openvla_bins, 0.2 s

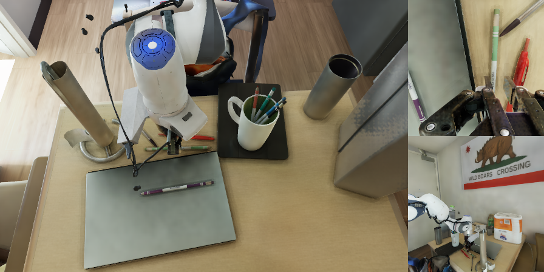R -72 19 702, 2 45 89, -1 -89 45, 23. Camera 667, -1 -45 -89

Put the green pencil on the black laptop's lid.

128 130 132 128 128 128 68
